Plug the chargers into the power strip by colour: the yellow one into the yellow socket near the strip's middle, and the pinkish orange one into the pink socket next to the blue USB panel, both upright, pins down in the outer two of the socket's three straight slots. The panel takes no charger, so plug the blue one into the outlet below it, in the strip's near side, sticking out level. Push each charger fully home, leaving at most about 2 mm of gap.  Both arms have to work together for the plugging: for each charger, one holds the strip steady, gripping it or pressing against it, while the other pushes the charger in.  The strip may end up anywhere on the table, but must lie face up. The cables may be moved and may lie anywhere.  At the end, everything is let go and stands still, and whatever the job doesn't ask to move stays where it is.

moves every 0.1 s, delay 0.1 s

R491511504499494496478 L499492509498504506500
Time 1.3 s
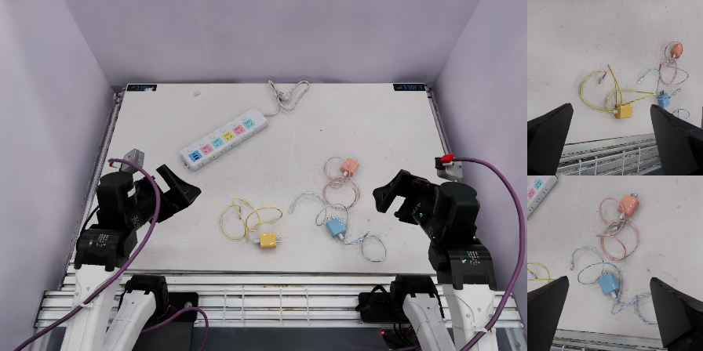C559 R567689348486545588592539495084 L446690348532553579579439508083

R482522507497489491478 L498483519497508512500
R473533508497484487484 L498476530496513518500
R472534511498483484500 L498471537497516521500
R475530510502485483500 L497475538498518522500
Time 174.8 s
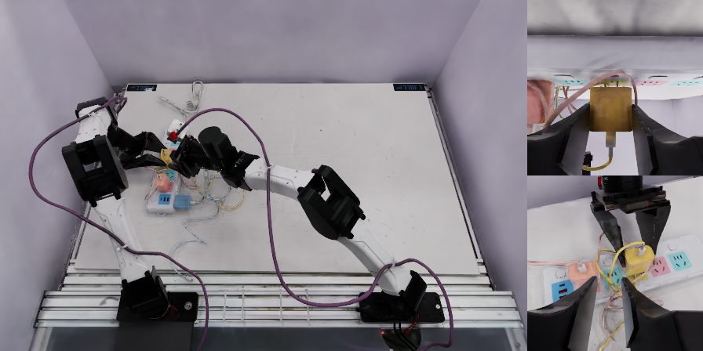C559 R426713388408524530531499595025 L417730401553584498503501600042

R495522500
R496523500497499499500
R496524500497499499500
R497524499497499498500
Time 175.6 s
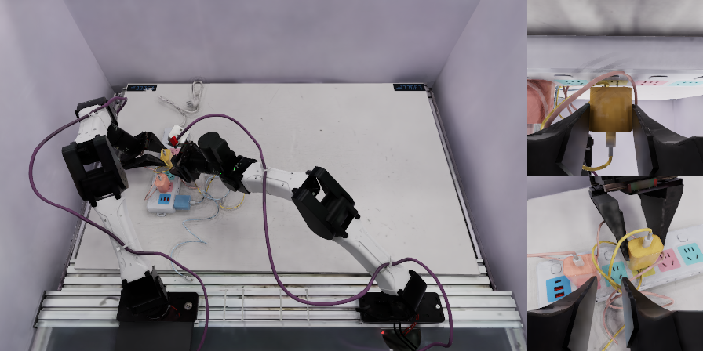C559 R425719388408526529531502595025 L417730401553584498503501600042

R500495499
R501498499
R501498499
R501498499
R501498499
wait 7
R495502501501500501500
R489504502
R485506504501500502495
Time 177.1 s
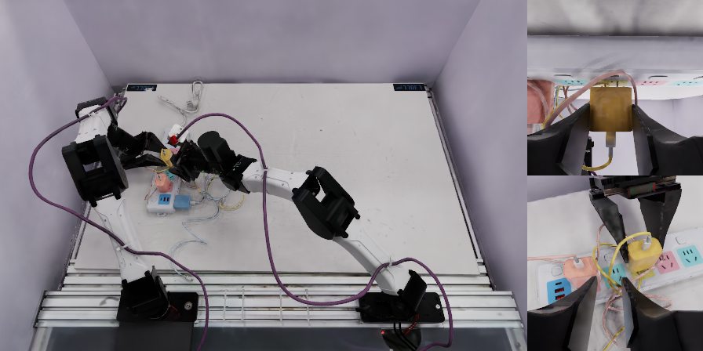C559 R425719388408525529531502595025 L417730401553584498503501600042

R482509507501500502495
R486520499499499499490
R491531490497498495493
R497534480496497492495
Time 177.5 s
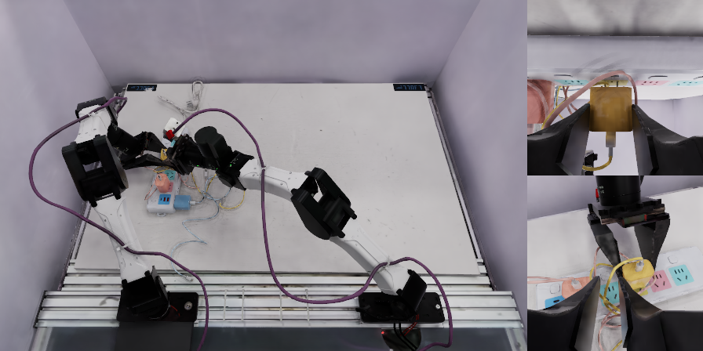C559 R422714390407520530530500595015 L417730401553584498503501600042

R500530474496495491500
R503531471496495489500
R504521473497495490500
R503506477499495492500
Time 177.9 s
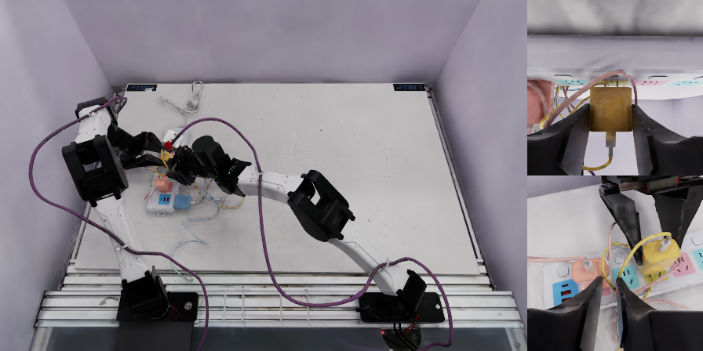C559 R422724384408530526528502596015 L417730401553584498503501600042

R501498480500496494500
R500499481500497495500
R500503482500497495500
R500506483499498494500
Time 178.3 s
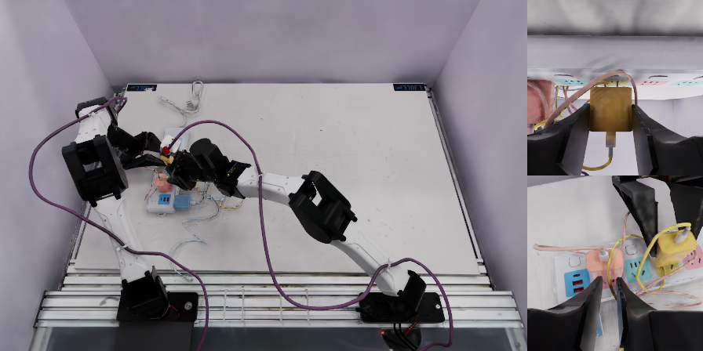C559 R423724380409533523526502597015 L417730401553584498503501600042

R500506485499499494500
R500504486500499495500
R499502487500499496500
R499501489500498497500
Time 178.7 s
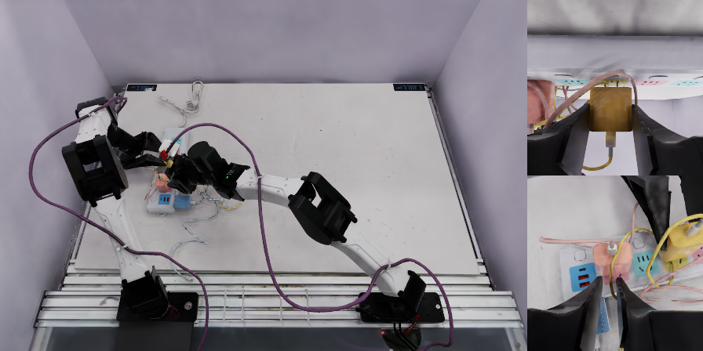C559 R423725378410536523526502597015 L417730401553584498503501600042

R499501490500498497500
R499500491500498497500
R499500491500498498500
R498499491
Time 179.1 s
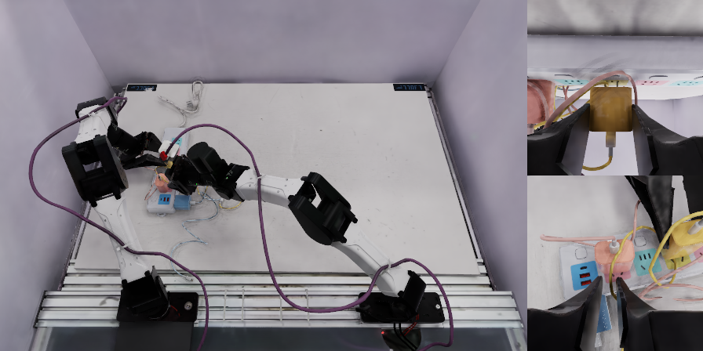C559 R423726377410537523526502597015 L417730401554584498503501600042

R498498492
R498498493
R499499495
R499499498
